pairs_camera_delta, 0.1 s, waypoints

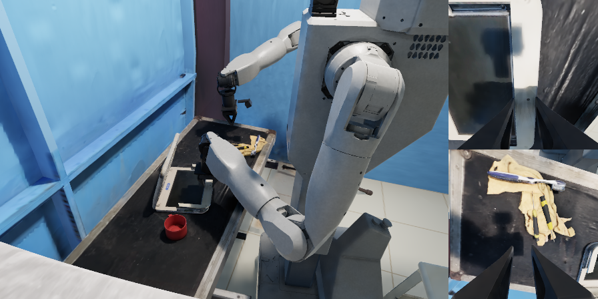R 35 -133 1416, 14 82 55, -9 56 -82, 28. L -63 141 1186, -3 76 65, 100 7 -4, 32. Camera 824, 0 -83 -56

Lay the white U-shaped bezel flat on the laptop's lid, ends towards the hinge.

R: position x=-1 y=-1 z=+0 rotation rx=-0.6 ry=+0.0 rz=+0.0 grip=+1 | L: position x=+2 y=+6 z=+6 rotation rx=+0.0 ry=-0.1 rz=+0.0 grip=-32
